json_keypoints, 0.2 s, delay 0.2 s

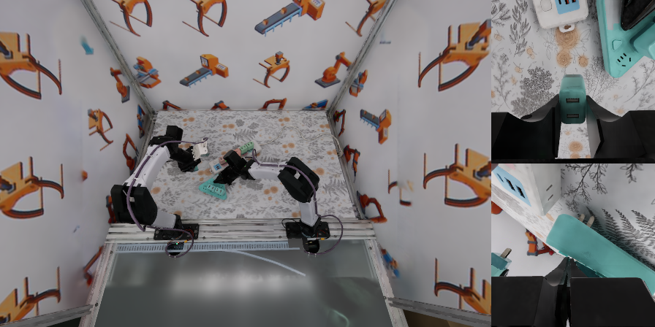R 237 129 52, 15 64 -75, -64 -51 -57, 0. L 278 238 125, 17 -42 -89, -94 -33 -3, 28. Camera -160 -4 943, 48 -2 -87, -2 -100 1
{"right": {"points": [219.0, 52.6, 142.5, 243.9, 134.4, 57.6, 231.0, 124.1, 46.3]}, "left": {"points": [257.1, 288.4, 232.1, 255.3, 230.4, 124.4, 300.2, 246.0, 125.7]}}

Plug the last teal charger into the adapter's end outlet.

{"right": {"points": [218.1, 50.7, 138.4, 242.0, 130.9, 51.8, 229.0, 120.4, 40.8]}, "left": {"points": [226.5, 274.8, 250.2, 224.4, 220.1, 143.0, 244.3, 219.1, 144.9]}}
